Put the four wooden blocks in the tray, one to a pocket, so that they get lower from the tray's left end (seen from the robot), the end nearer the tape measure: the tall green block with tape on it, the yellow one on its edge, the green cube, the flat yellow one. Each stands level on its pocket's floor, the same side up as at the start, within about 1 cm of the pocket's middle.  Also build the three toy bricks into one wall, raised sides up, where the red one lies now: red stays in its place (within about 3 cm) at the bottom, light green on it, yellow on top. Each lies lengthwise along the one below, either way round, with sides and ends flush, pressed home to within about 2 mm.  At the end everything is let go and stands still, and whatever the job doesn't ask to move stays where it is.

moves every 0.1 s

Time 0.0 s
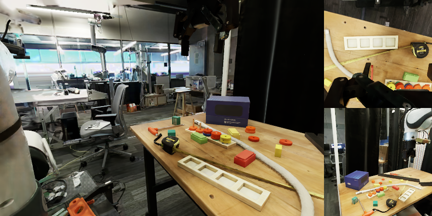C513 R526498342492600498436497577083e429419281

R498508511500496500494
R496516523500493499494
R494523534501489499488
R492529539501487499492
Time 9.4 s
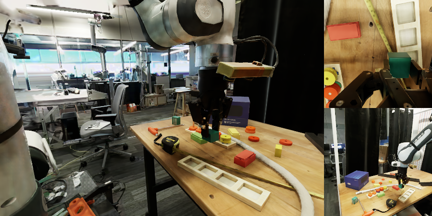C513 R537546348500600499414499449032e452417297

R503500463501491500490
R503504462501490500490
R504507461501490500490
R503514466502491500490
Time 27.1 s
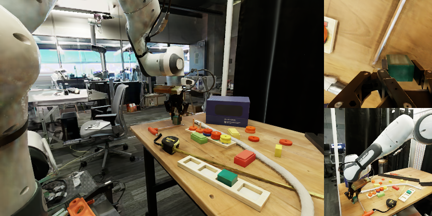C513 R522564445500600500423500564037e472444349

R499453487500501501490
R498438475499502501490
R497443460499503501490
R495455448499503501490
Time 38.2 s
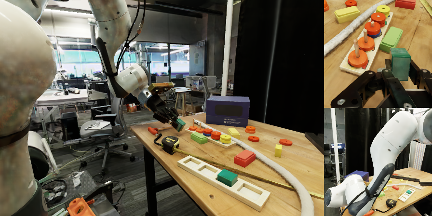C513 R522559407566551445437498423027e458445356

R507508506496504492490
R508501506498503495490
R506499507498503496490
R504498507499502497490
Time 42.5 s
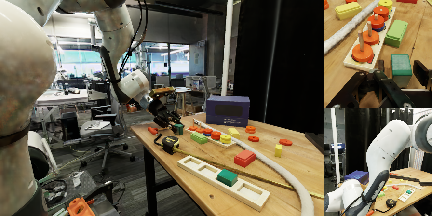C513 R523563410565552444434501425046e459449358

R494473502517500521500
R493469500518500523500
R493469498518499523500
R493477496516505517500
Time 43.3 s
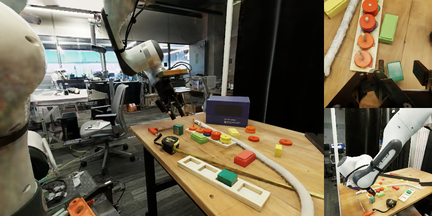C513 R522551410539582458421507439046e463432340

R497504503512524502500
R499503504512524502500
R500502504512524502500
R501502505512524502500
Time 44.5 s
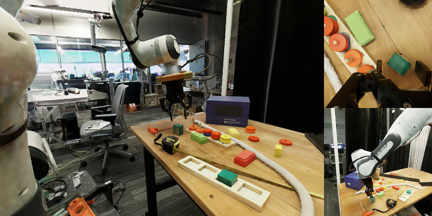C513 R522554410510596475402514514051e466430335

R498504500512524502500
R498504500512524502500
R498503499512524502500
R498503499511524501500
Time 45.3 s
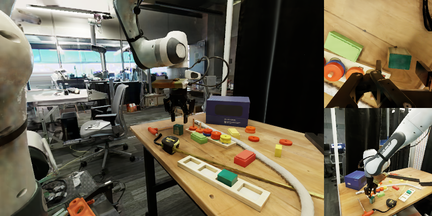C513 R522556410501600497421503561053e466427329

R498504499504509501500
R498502500502504501500
R498501502
R498500503
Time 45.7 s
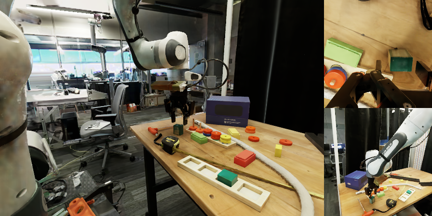C513 R522557410501600500425501566053e465426328

R498500503
R499500503
R499500503
R499500502
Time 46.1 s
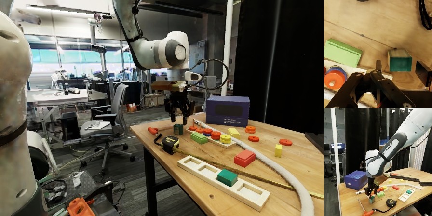C513 R522557410500600500425500566053e465426328

R499500502
R500500502
hold
hold
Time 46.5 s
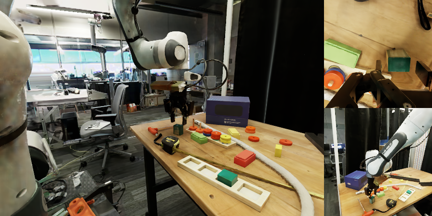C513 R521557410500600500425500566053e465426328

hold
hold
hold
hold
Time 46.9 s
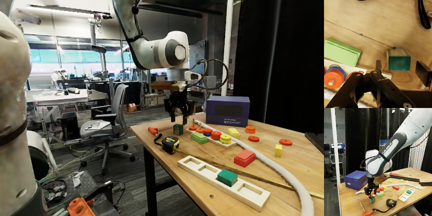C513 R522557410500600500425500566053e465426328

hold
hold
hold
R499505501
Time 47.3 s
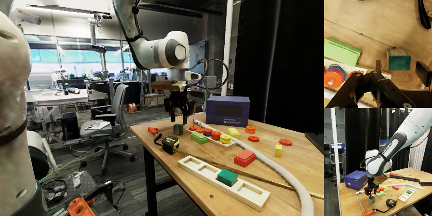C513 R522557410500600500425500566053e465426328

R499510503
R499514503
R500516503
R501517504
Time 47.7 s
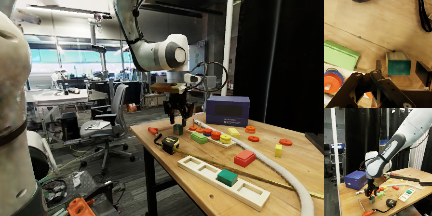C513 R521560410499600499425500566053e466427329

R503517504
R503515505
R503512505
R503508505
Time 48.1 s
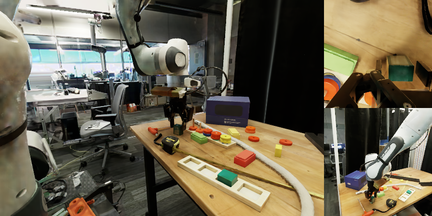C513 R520563410499600498425500566053e467428331

R504505505
R503503505
R503503505
R502503504501500499460
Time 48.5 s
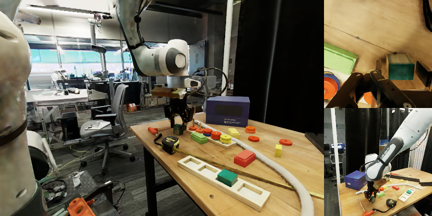C513 R521564411499600499425500566051e468429331

R501503502500500499460
R501502501500500500460
R500500501500500500460
R500500500500500500463
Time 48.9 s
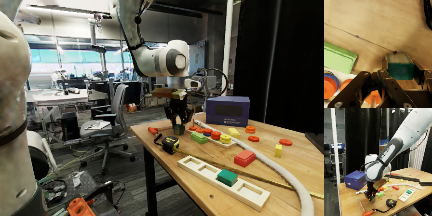C513 R521564411500600500425500566037e468429332

R500500500500500500463
R500500500500500500463
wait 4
R500486499
R500472499
R500453488
R498437475499502500490
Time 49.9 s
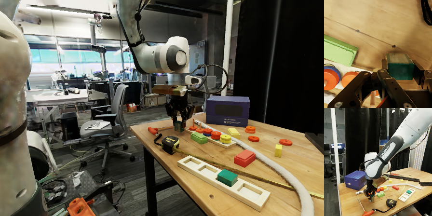C513 R523559412500600501425500566037e467428330

R498441460499503501490
R497452448499503501490
R495466439498503501490
R492481435498503501490
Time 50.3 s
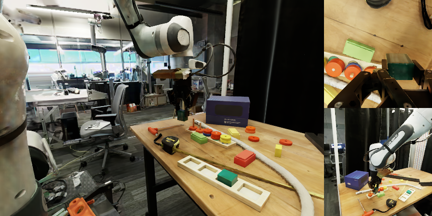C513 R525546403500600501427500569037e461422319

R491489434498502501490
R491493434499502501490
R491493450
R492493451
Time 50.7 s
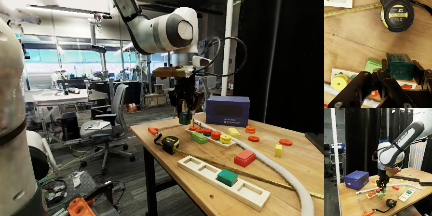C513 R525545388499600499429500571037e457419311

R493493451500501499490
R494494445
R495494455
R496494453500501498490
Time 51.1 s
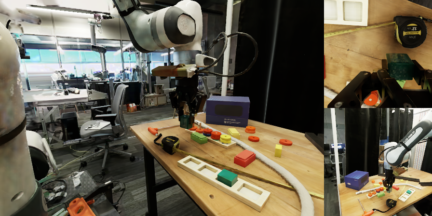C513 R525545377498600499431499572037e454418304

R497494451
R498495445500501497490
R497495455
R496500455500501497490
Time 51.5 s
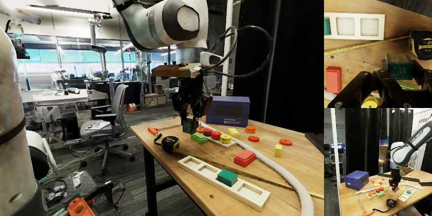C513 R525545365498600500433499574037e451417299

R496505454
R496507455
R497513460500500498490
R496515467
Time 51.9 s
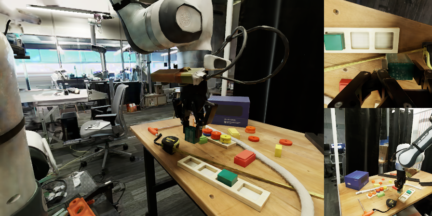C513 R526549355498600500434499576037e449416295

R496516474
R496512480
R497511485499499498490
R498511488
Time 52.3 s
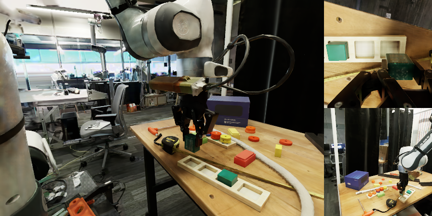C513 R525553351498600501435498576037e449417295

R499512490
R500511490
R500511491
R500511491
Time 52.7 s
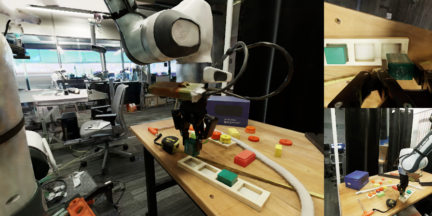C513 R525556351499600500435499576037e451417296

R500510491
R500509492
R499506492
R499504492
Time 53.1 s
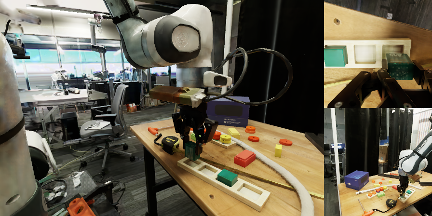C513 R525558351499600500435499576037e452417298

R499502492
R499501493
R499500493
R499500493
R499500493
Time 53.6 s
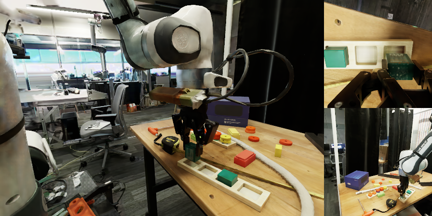C513 R525559350499600500435500576037e453417298

R499499495
R498498497
R499497499
R499497500
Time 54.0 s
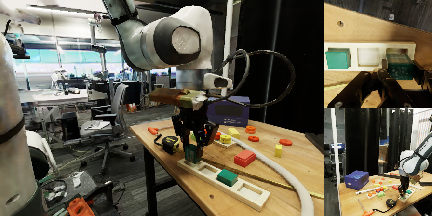C513 R525559349499600499434500575037e452417298

R499497500
R499498500
hold
hold
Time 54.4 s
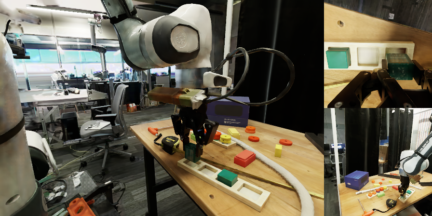C513 R525558349500600500434500575037e452417297

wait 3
R499502500
R498504499
R498505499
R499506500
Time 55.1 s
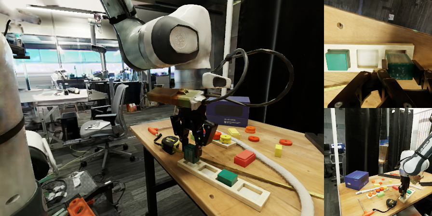C513 R524559348499600499434500575037e452417297

R500507501
R501508501
R502509501
R502510502
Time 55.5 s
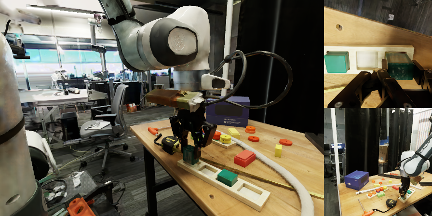C513 R523560348500600500434500575037e452417297

R503510502
R503511502
R503511502
R503512502
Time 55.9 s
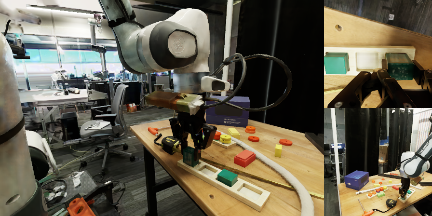C513 R523561348500600500434500575037e453417298

R502510502
R502509503
R502507503
R502506503
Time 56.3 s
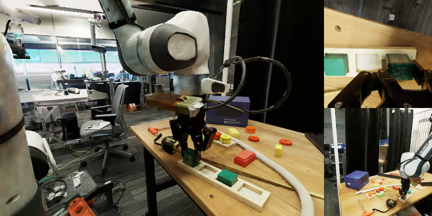C513 R523562348500600499434500575037e453417299

R502506503
R502506503
R502505503
R502504503
R502502503
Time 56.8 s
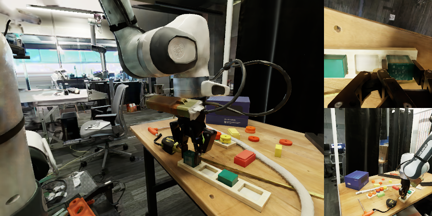C513 R524563348500600499434501575037e455417300

R502500503
R502499503
R501499503
R500499502
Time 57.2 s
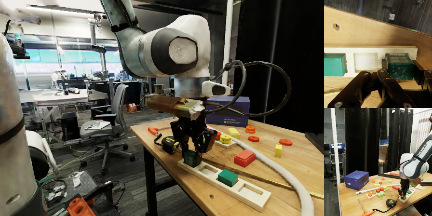C513 R524564349500600499434500575037e455417300

hold
hold
hold
hold
R499499499500501500520
